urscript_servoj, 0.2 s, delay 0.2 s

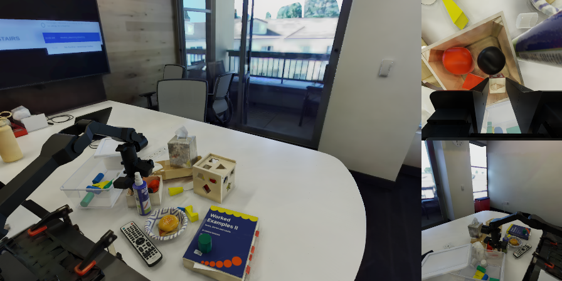R joints 14 164 133 -61 6 91, 493 104 61, -2 -11 -99, -97 -22 4, 25. Camera -10 -533 640, 79 44 -43, 48 -87 -1
servoj([0.2394, 2.8682, 2.3209, -1.0724, 0.1017, 1.5882])
rq_move(181)

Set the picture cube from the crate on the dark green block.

servoj([0.2401, 2.7927, 2.2771, -1.0934, 0.1033, 1.5890])
rq_move(204)
